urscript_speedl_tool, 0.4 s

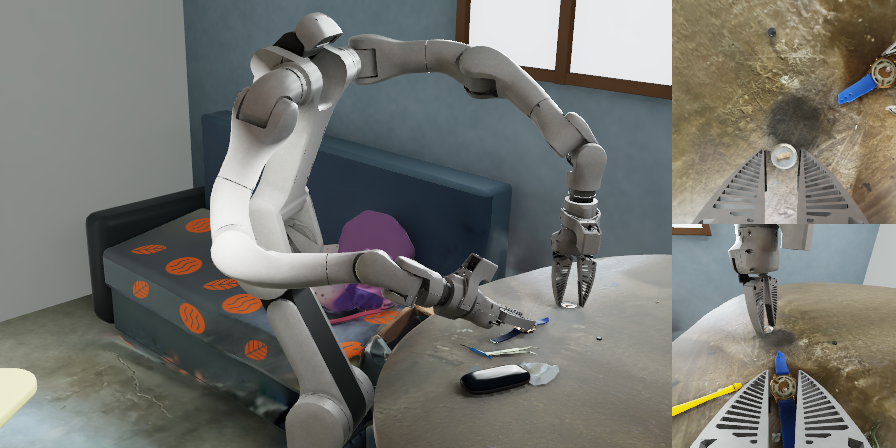R 397 794 1677, 79 45 43, 47 2 -88, 34. L 530 802 1798, -1 100 1, -100 -1 -5, 43. Camera 819, 0 33 95, 100 0 0

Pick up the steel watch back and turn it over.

speedl(in_tool([0.000, 0.000, 0.000, 0.00, 0.00, 0.00]), a=5) # right
rq_move(180) # right
speedl(in_tool([-0.001, 0.000, 0.000, 0.00, 0.00, -0.01]), a=5) # left
rq_move(177) # left
